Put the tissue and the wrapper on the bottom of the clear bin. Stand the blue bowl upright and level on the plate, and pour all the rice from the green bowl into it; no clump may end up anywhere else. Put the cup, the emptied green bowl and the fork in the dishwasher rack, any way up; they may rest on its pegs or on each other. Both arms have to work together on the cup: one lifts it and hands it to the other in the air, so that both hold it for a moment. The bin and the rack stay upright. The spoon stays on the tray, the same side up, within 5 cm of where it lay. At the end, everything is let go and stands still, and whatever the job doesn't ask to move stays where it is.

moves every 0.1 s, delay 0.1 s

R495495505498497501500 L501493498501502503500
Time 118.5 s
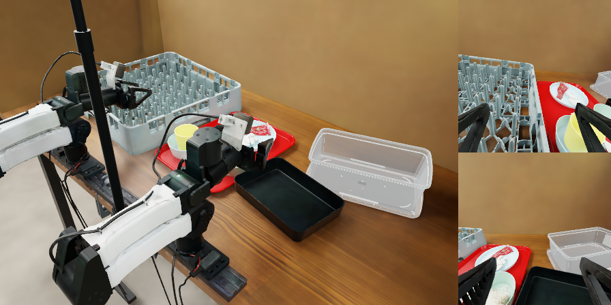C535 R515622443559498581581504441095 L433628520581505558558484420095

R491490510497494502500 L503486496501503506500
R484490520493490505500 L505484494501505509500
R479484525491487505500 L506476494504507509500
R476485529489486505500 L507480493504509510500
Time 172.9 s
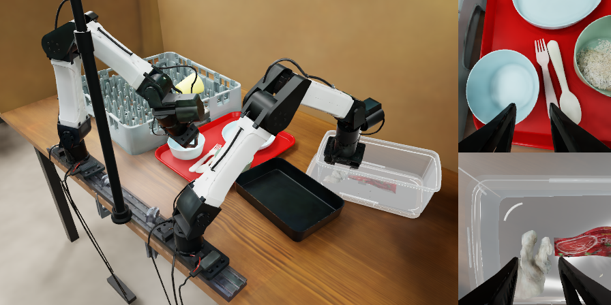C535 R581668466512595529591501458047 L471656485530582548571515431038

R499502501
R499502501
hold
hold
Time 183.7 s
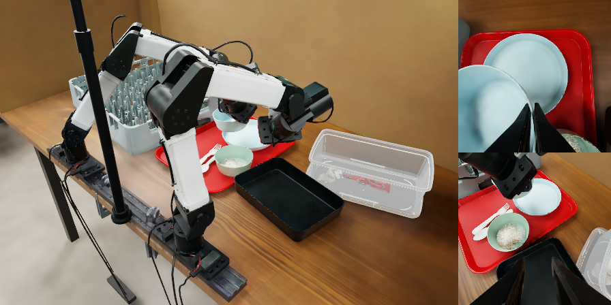C535 R526633459485568572598502518032 L517650507532583546571511430006

L537515520504501499500
L527524516503501501500
L517529511503501502500
L511529508503501503500
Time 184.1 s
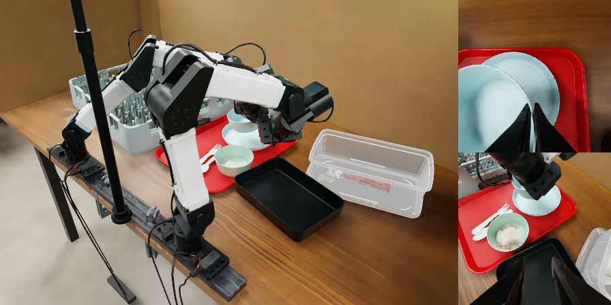C535 R526633459486568572598502518032 L525654511534582546571509430006

L509519506503501502500
L507516506503501502500
L506514506503501501500
L506514506503500502500
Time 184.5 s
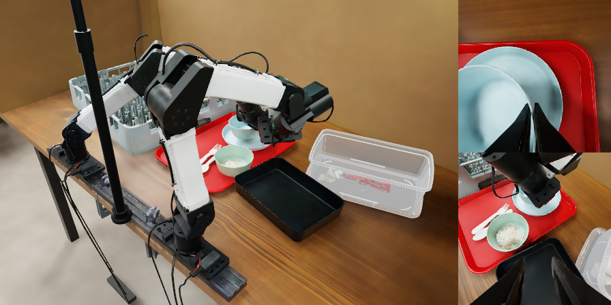C535 R526633459486568572598502518032 L527660511533583545571510430006

L503517506503500503500
L502519505503500504500
L501518505503500503500
L502516506503500503500
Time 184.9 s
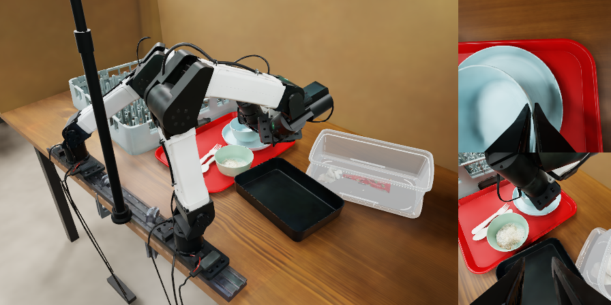C535 R526633459486568572598502518032 L527663511532583545570511430006

L501516505503500503500
L501516505503500503500
L501513505503500503500
L501511505503500502535
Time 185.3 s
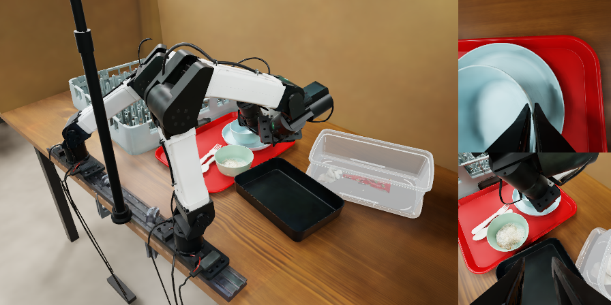C535 R526633459486568572598502518032 L527665511532583545570511430006

L501510505503500502535
L501510505503500502517
L500510505503500503500
L500509505503500502500
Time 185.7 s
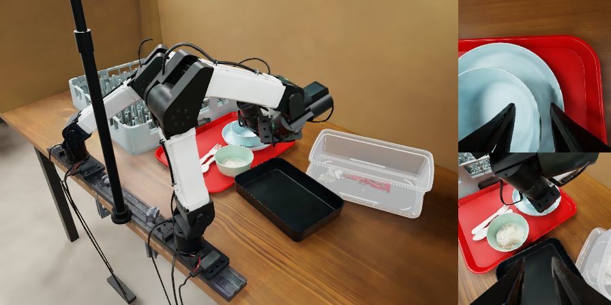C535 R526633459486568572598502518032 L528666511532583545570511430040

L501504505503500501500
L501499504
L501498503
L501498501
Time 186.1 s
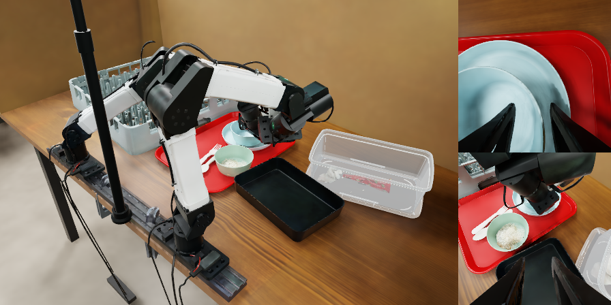C535 R526633459486568572598502518032 L527668512530583547570515430040

hold
hold
hold
L502479498500500498500
L502458497500500496500
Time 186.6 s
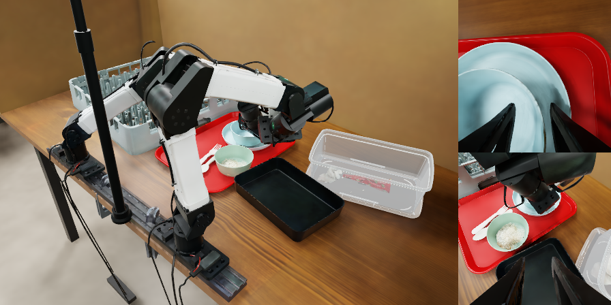C535 R526633459486568572598502518032 L528667512530583548570515430040

L497440493500500494500
L492426489499499492500
L483434483498498490500
L477447480497497487500
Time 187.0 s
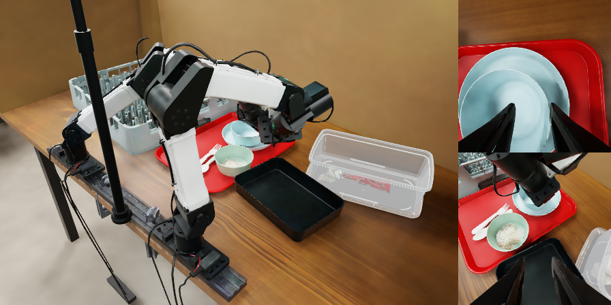C535 R526633459486568572598502518032 L525657512530583548570515430040

L467475475496496491500
L461500472495496497500
L460511472494495498495
L460510473494495497495
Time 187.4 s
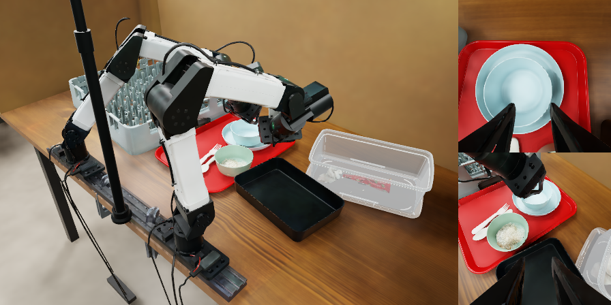C535 R526633459486568572598502518032 L515653506534582546574507433038

L460502473494494495495
L461497473494495494500
L462497473494495494500
L461499474493494494500
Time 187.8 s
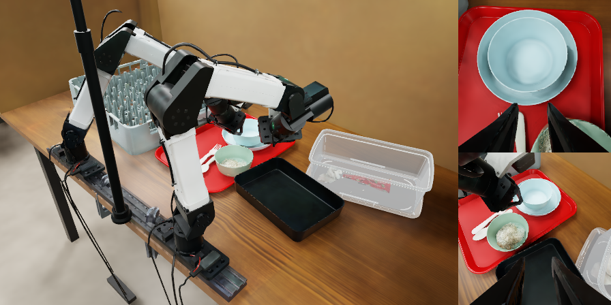C535 R526633459486568572598502518032 L503656499534583545577503436033

L460502474493494495500
L460503475493494495500
L472500481495496496500
L475499482495496496495
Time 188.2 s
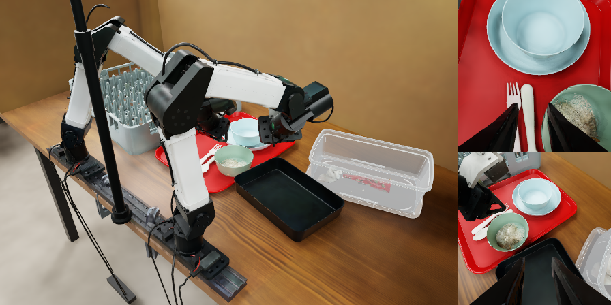C535 R526633459486568572598502518032 L492659494534584543580499439033

L475499483495496495495
L473500482495496496500
L479498486496497496500
L484500489497498497500
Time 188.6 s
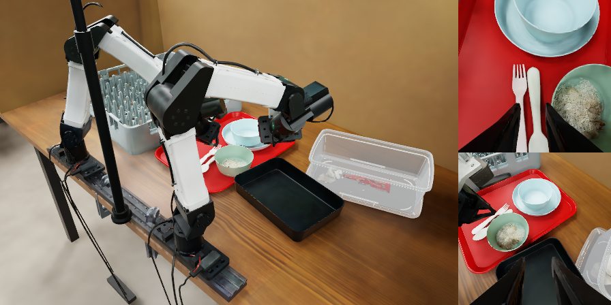C535 R526633459486568572598502518032 L486661490535584542581495442029

L486503490497498497500
L486504491498499498500
L486504491
L487502492498499498500
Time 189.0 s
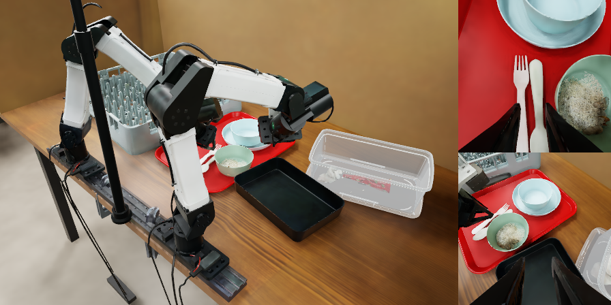C535 R526633459486568572598502518032 L484664489535584541582494443029

L488501492498499498500
L488501493498499498500
L488500493
L489498494
